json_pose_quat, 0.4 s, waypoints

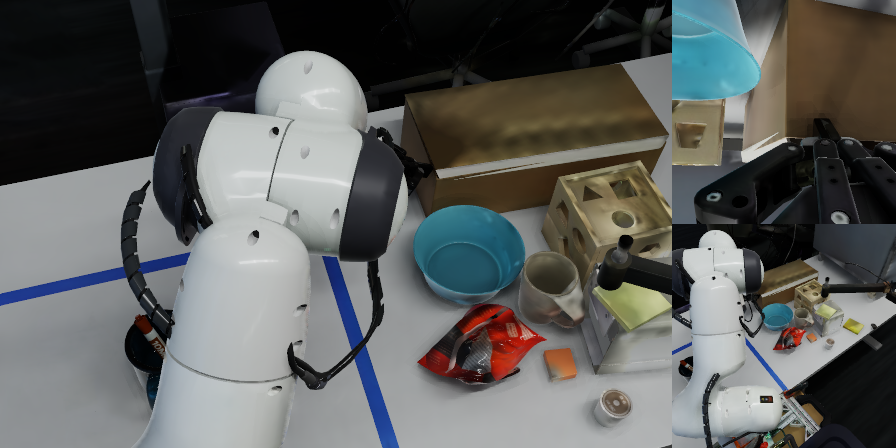R 575 -442 122, 13 -83 -54, 99 16 -1, 0. Camera -249 -48 1129, 59 -18 -79, -29 -96 0
{"arm": {"position": [0.575, -0.442, 0.122], "rotation": [0.362, 0.570, 0.669, -0.312], "gripper": 0.000}}

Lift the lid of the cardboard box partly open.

{"arm": {"position": [0.583, -0.449, 0.163], "rotation": [0.405, 0.532, 0.669, -0.324]}}
